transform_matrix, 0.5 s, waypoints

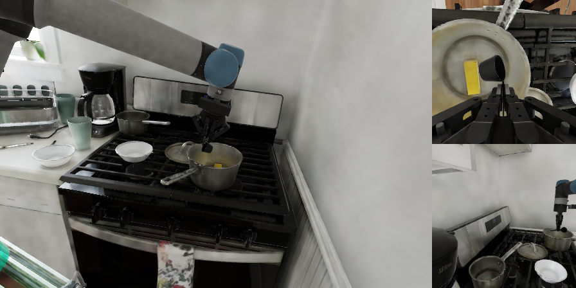R 468 -477 182, 3 18 -98, 0 98 18, 3. Camera -242 -554 498, 91 5 -42, 11 -99 11
matrix: -0.999 0.004 0.034 0.468 0.010 0.984 0.177 -0.477 -0.032 0.177 -0.984 0.182; gripper: 0.003

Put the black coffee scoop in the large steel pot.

matrix: -0.999 0.006 0.033 0.464 0.012 0.984 0.178 -0.482 -0.032 0.178 -0.983 0.131; gripper: 0.000
